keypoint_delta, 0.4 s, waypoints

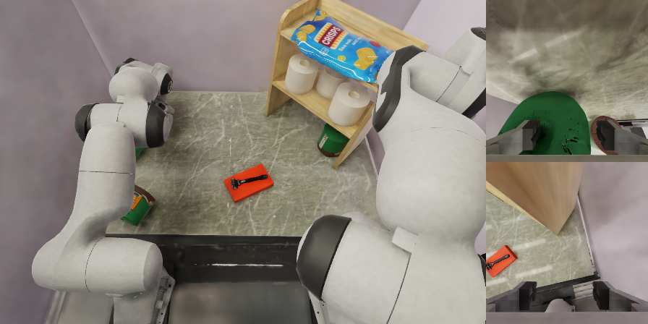R 443 557 429, -1 100 0, 97 1 -23, 60. L -389 895 667, -31 56 -77, 93 0 -37, 59. Camera 952, 2 86 51, 100 -3 0

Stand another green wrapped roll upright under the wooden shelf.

R500500500504500499496500501 L501497481493503502502503501
